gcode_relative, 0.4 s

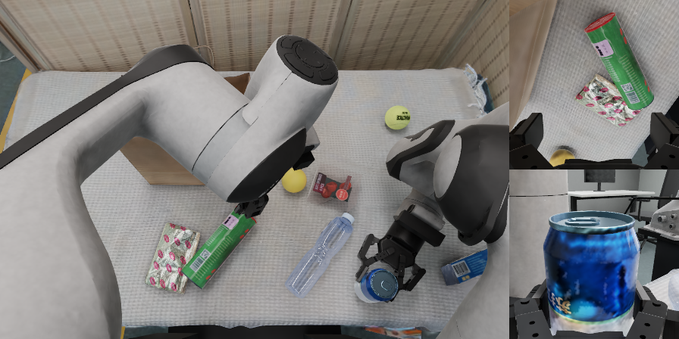R 191 -273 87, -80 59 -13, 59 81 0, 58. L 344 28 287, -6 29 -95, -92 -39 -6, 85. Camera 134 -19 866, 39 1 -92, 1 -100 -1

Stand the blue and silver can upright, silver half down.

T1 G91 G1 X-0.7 Y-0.3 Z-0.7 A-0.1 B0.2 C0.2 S58.0
T2 G91 G1 X-16.6 Y-15.6 Z-90.9 A5.8 B-7.7 C15.3 S84.6
